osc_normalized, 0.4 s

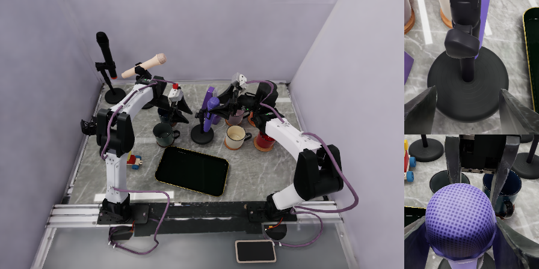R 353 -62 284, 18 98 -2, 98 -18 2, 50. L 388 42 166, -25 -94 -24, -97 25 2, 51. Camera -124 7 858, 51 -3 -86, -2 -100 2

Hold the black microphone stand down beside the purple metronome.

[-0.001, 0.001, -0.001, 0.000, 0.000, 0.000, 0.82, -0.008, 0.003, -0.006, 0.000, -0.001, 0.000, -0.16]
